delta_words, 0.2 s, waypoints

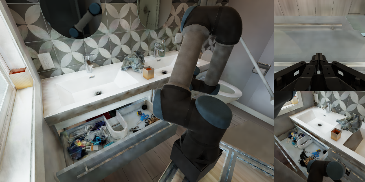R 320 637 962, -26 87 43, -85 1 -53, 1. Camera 522, 0 55 83, 100 0 0

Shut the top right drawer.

R left 5 down 1 away 6 tipaway 0 close 1
